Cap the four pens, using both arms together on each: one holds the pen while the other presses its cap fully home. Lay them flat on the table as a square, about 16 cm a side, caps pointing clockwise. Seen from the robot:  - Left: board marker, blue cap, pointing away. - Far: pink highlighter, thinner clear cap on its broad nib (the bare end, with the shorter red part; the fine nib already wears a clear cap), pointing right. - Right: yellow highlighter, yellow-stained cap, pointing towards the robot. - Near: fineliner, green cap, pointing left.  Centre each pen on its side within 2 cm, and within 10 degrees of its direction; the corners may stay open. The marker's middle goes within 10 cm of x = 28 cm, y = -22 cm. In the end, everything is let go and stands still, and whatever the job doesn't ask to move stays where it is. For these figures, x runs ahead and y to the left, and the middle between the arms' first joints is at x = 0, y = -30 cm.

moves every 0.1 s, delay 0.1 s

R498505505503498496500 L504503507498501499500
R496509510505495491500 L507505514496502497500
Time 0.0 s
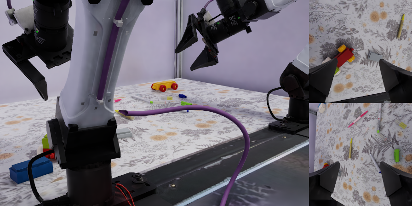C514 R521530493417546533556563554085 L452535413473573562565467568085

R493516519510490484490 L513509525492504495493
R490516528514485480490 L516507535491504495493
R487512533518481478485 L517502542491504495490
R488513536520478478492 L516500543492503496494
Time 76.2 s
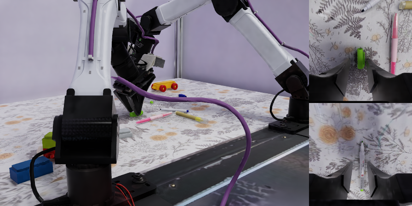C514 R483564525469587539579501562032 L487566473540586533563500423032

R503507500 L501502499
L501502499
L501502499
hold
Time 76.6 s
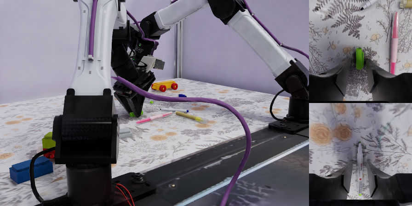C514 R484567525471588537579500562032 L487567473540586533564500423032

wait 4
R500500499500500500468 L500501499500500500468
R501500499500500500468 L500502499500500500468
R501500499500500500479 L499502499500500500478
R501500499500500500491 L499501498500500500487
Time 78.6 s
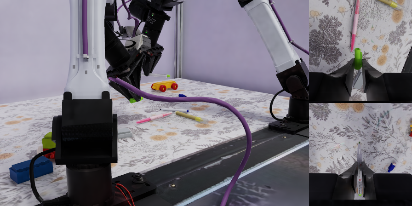C514 R493544514463589527548494587009 L490551447555579525578462449014

R504469444518438510491 L531482472485478466490
R502469446520438513491 L526479502494486476490
R501474447522438517491 L519473524503493486490
R500478446523438519491 L513475526506497490490
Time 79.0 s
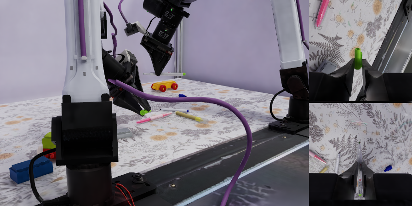C514 R500542499453587513502486599009 L496554432569569524573434479014

R499485446524439521491 L511479520505499493490
R499489446525440522491 L508480515505500494490
R498493445526441525491 L507481511505501495490
R498495445527442527491 L506481510505502495490
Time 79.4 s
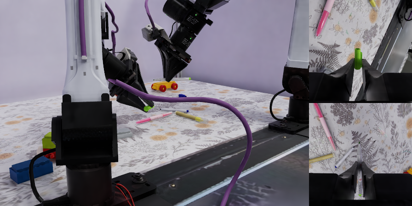C514 R508544482440580495448466578009 L498552436570565527571431482014

R493496442525447528491 L506481509505502495490
R487496439523453527491 L506482509505502496490
R479490448516466523491 L505484507505502496490
R476485459510478519491 L504489503503501497490
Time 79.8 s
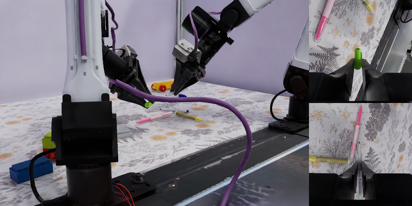C514 R512551468434573481428446543009 L498550438572564529569431480014

R476479475505488515491 L502494500
R479478482502494512491 L500496500
R485482489501496509491 L500497500
R490486492501498507491 L499498500
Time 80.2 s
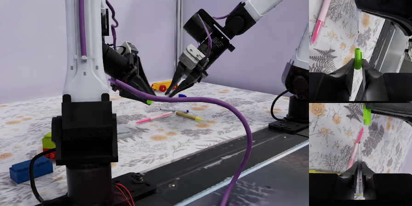C514 R508550458430567474428435525009 L500548439574561529567429478014

R492488495500499505491 L499498500
R493489495500499504491 L499498500
R493488495500499504491 L499498500
R493488495500499504491 L499498500
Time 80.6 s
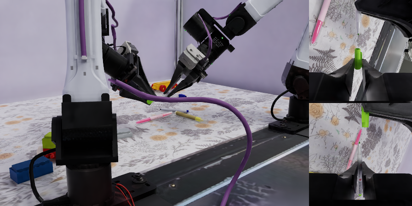C514 R508550458430566474429434524009 L500548439574561529567429478014

R493488496500499504491
R494489498499500504491
R495490500499500503491
R496491500 L499502500
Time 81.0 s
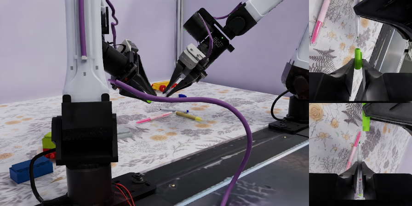C514 R507549457429565473430433523009 L500547439574561530567429478014

R497493500 L499502500
R497494500
R497495500 L499502500
R498497500
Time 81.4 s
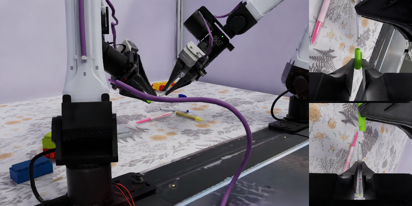C514 R506548457428564473431432523009 L500547439574561530567429478014

hold
R501501499
R501502499
R501502499
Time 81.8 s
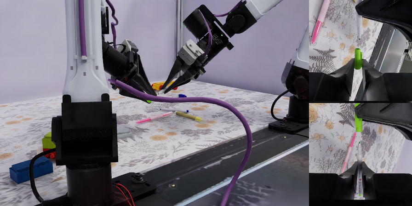C514 R505547457427563473431431523009 L500547439574561530567429478014

R501502500
hold
R501502500
R501502500
R501502500
R501502500
R501502500
R501502500 L503499502
L505497505
L506497508
L507497512
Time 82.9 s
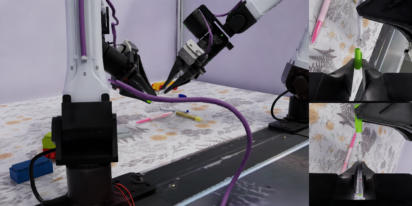C514 R506547456427563472431431523009 L500547439574561529567429478014

L504498511
L502500509
L501502505
L501502504
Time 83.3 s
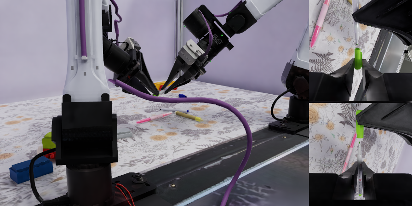C514 R506547456428563472431431523009 L501546441574561530567430478014

L501502504
L501502504
L501502504
L501501503
L500500502
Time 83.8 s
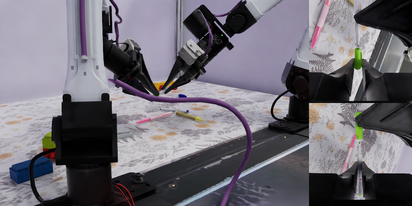C514 R506547456428563472431431523009 L501547442574561529567429478014

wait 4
L501500501
L502500502
L503500503
L503500504
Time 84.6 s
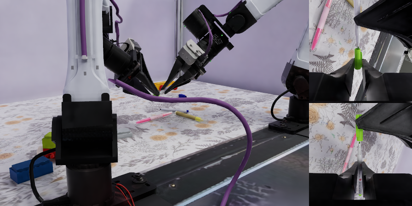C514 R506547456428563472431431523009 L501547442574561530567429478014

L503500505
L502500506
L502500506
L502500507
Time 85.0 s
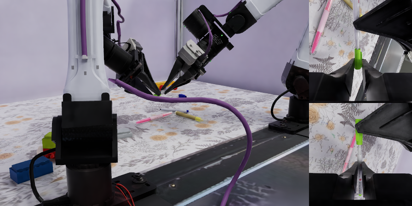C514 R506547456428563472431431523009 L502547444574561530567429478014

L503500507
L503500508
R499497489497495502491 L503496517505500501490
R497494477494491503491 L502491526511501501490
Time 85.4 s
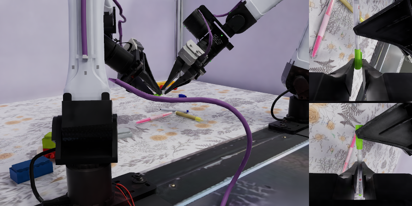C514 R506547456428563472431431523009 L503547446574561529567429478014

R497490467491486505491 L501486534517501501490
R496487457489482506491 L501480542522501502490
R497485452487479507491 L500478544525501502490
R497483447486477507491 L499475547527501502490
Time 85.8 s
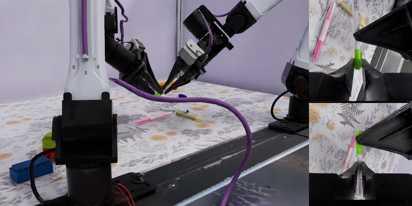C514 R506547456428563472431432523009 L504547448574561529567430477014

R497484448486478507491 L499475547528501502490
R497483448486478507491 L499475547527501502490
R497489468492486505491 L499484530518501501490
R498496487497495502491 L500494514508500501490
R499497494499498502491 L500496508504500501490
R500499500500500501491 L500499502501500500490
L500499503
L500499503
L500499503
L500499503
L500499503
L500499503
L500499502
L500498502
L500498502
L500499502
L500499502
L500498502
L500498502
L500498502
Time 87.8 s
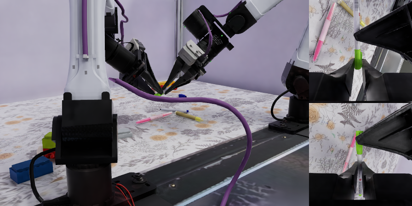C514 R506547456428563473431431523009 L504547448574561529567429478014

L500498502
L500499502
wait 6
R500500499500500500526 L500499501
R500499498500500500526
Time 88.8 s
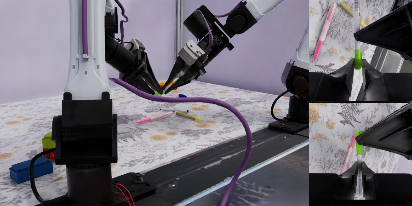C514 R506547457427563473431431523009 L504547448574561529567429478014

R500499499500500500524
R501503504 L501502493496500500490
R509492510502503498500 L501504488494500500490
R517479513502503497500 L501504488493500500490
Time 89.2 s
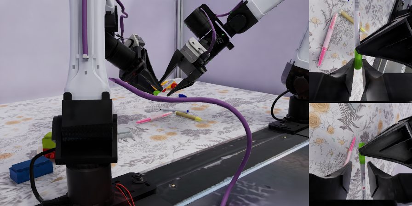C514 R505546454427561469432430523034 L503545452573560533568432473014

R527469520498509494500 L501504488494500500490
R533463526494515491500 L501504490494500500490
R526460532485528484500 L501503493496500500490
R520463532476539476500 L500503495
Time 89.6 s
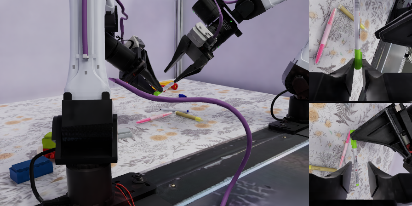C514 R511535458425560473434430528034 L504546450573561531568430476014

R515471532470548472500 L504498488503505508490
R515480536468555469505 L509493479508511515490
R520511538467560469506 L516498463517520528490
R522532539468563470505 L519501452525527537490
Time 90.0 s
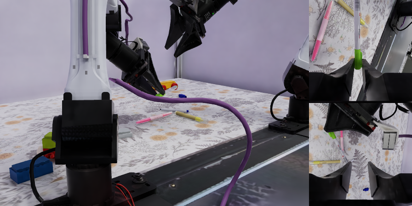C514 R510521465426565481439448560035 L505547447572564528569432475014

R522564539470565473500 L518514446531532543490
R519581540473566477500 L514527449534533545490
R514582538479561482500 L504546467531526538490
R511577535484555486500 L497558486528519530490
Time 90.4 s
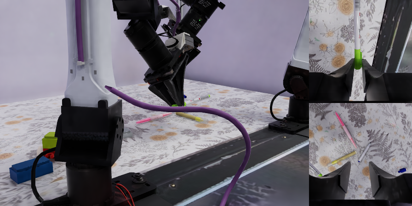C514 R515537474442581497479489597040 L516551424554582521571470436014

R504553530491543492500 L491545509522509518490
R500535527496534497500 L490528523518502510490
R500519522500524499500 L496510529515500504490
R502511519501516499500 L498505526513499502490
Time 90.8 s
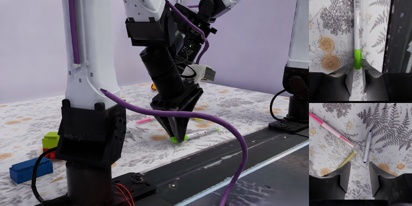C514 R517554478451587505515503599040 L515565417541588525564492424014

R504508516502511498500 L497505517509499502490
R505508514503508496500 L497504512506499502490
R507509513503507495500 L497502511505499502490
R508509512503506495500 L497502510505499502490
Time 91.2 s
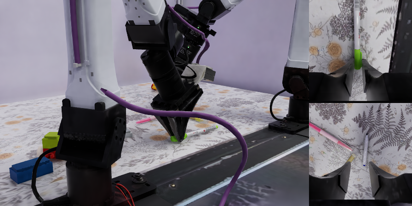C514 R515554479450586508521504598040 L515566420540587529564496424014

R507508511502505496500 L497502510504499501490
R506504508502504497500 L497502510504499501490
R504502505501502498500 L497502508504499501490
R502501501 L498501505
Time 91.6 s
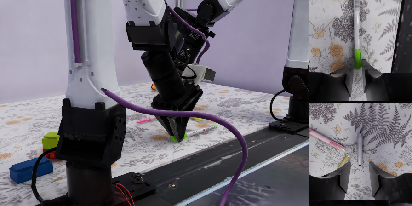C514 R517556482453587512526501597040 L515567422540586531565498424014

L498501502
hold
L498501499
L499501498
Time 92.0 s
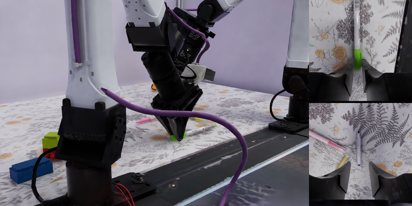C514 R517556483454588513527500596040 L515567423539586534565500424014

L499501498
L499500498499500500521
L499500498499500500521
L499500498499500500519
L499500497
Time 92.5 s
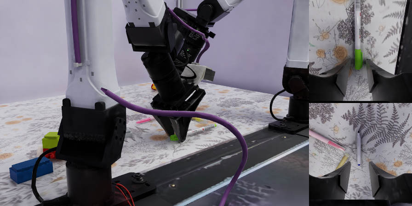C514 R517556482454588513527500596040 L515567424539585534565501424033

R496504500 L500485497
R492509501 L500469497
R485517502500500501492 L493449497498498500500
R477521504500500502492 L489429503501495499500
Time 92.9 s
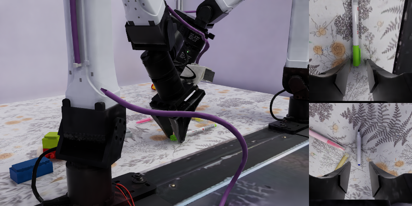C514 R518559482456589512527501596039 L514565421538587531565499424033

R478518504501500504493 L463436503503486498506
R481513504502501505500 L438454496501477499506
R484504503503500507500 L428478488498474500508
R487502502502500506500 L434491486496477500500
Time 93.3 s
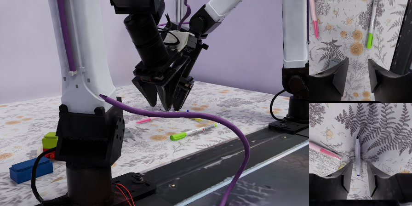C514 R516566483459590510527502596032 L506548424535585540573502432039

R492505500502500504500 L456497487496484500500
R493505499 L471496491498490500500
R494504499 L486494495500495500500
R494502499 L495494498
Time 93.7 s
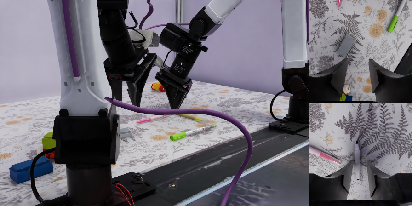C514 R514567484456589512528501596032 L486547421524587544588500452042

R495501499 L500494499
R496501498 L501495500
R496501498 L501495500
R497501498 L501495501
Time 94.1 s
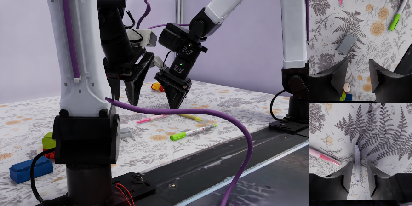C514 R513567484455588512528501596032 L486547420524587544588500453042

R498501498 L501495501
R499501498 L501496501
L501497502
R501501499 L501498502
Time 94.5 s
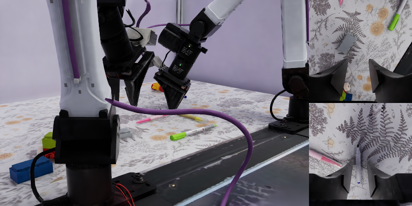C514 R512567484453587513528501596032 L486546420524586544588500453042

R502501499 L501498502
R502501499 L501498502
R502501499 L500498502
R502501499 L500498502
R502501499 L500498502
R502501499 L501498502
R502501499 L500498502
L500498502
R502501499 L500499501
R502501499
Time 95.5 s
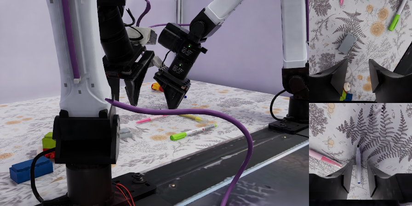C514 R512567484453587513528500596032 L486546420524586545588500453042

R502501499
R502501499
R501501499499500499468
R502501499499500499468
R502501499499500499479
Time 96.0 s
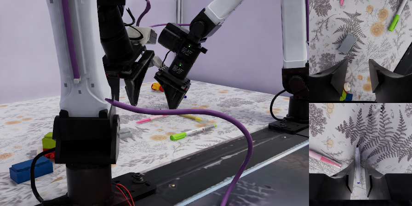C514 R512567484453587514528500596022 L486545420524586545588501453042

R501501498499500499493
R501501498499500499493
R501501498499500499493
R501488498
R501475498
R496461498498502499493
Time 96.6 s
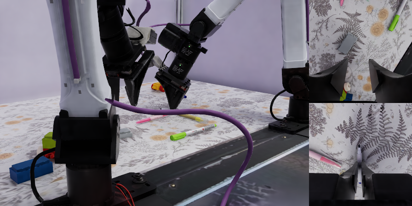C514 R512567484454588514528500596008 L486545420524586545588501453042

R488447499499505500493
R464449499501514503492
R446459498502522503492
R439477497503529502492
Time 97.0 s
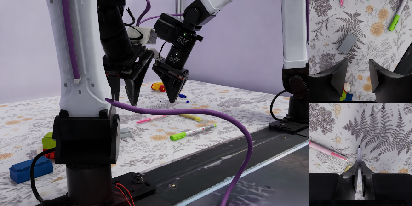C514 R509558482458590512533503594008 L486545420524586545588501453042

R440494499503534499492
R444501502504538500492
R443497505507539504492
R453503508508532506492
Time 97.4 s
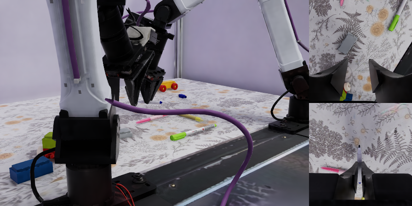C514 R493559477466592520552501585008 L486545420524586545588501453042

R465512509508525507492
R482513512507517505492
R485507514507511506492
R484498514507507507492
